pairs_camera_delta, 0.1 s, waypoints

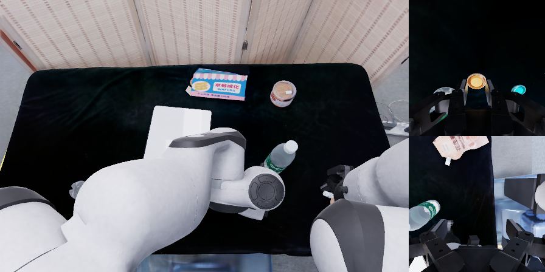R 261 157 532, 2 43 90, -10 90 -42, 85. L 153 136 810, 10 9 99, -96 -25 12, 27. Camera 857, -1 -39 -92

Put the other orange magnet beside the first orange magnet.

L: position x=-57 y=-16 z=-14 rotation rx=+0.7 ry=-9.0 rz=-20.6 grip=-27
